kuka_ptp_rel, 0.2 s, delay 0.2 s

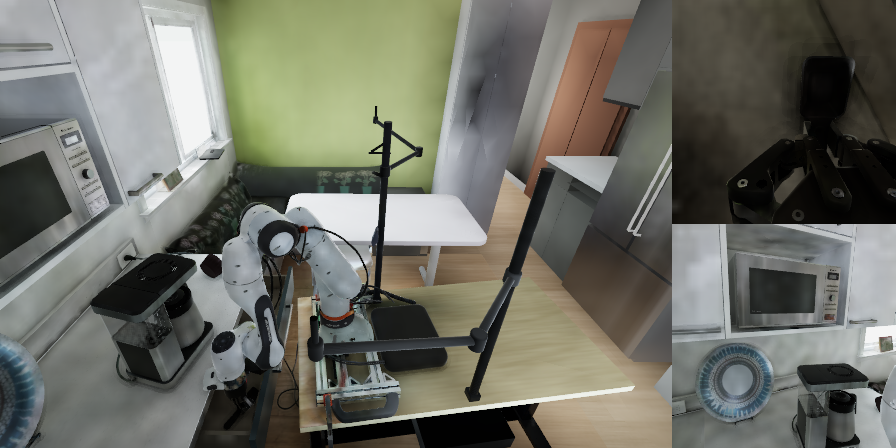R joints 24 27 3 -149 -21 176 -2, 345 217 -138, -1 -1 -100, -76 65 0, 19. Camera 79 891 976, -8 -86 -50, -100 9 0

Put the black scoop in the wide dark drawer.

PTP_REL {A1 0.01, A2 0.01, A3 0.00, A4 0.07, A5 -0.11, A6 0.04, A7 0.12}
GRIP(0.0)
